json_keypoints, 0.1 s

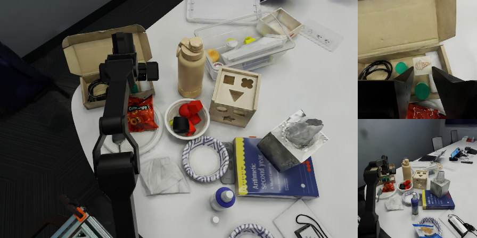R 420 460 95, 36 48 -80, 73 -68 -8, 29. Camera 156 3 761, 32 29 -90, 66 -75 0
{"arm": {"points": [376.6, 402.8, 191.4, 401.9, 476.7, 97.2, 437.2, 443.6, 93.2]}}

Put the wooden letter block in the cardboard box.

{"arm": {"points": [374.3, 405.0, 188.6, 399.0, 479.1, 95.0, 432.4, 451.2, 91.9]}}
